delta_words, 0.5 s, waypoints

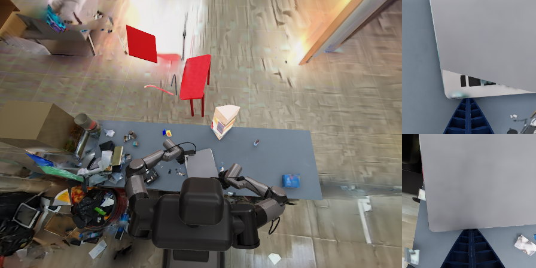R 142 1368 181, -18 98 -4, -20 0 98, 0. L -147 1377 360, 18 98 3, 21 0 -98, 0. Camera 1395, 0 92 38, 100 0 0

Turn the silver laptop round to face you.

R left 36 up 2 near 25 cw 11 tipleft 1 L right 26 up 5 away 33 cw 11 tipright 1
